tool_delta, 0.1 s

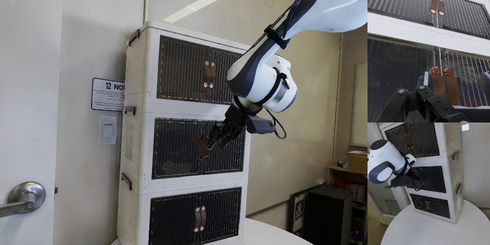R 115 101 773, -40 81 42, -72 0 -69, 67. Camera 529, 0 3 100, 100 -6 0

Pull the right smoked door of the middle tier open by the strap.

R488498521500501500501
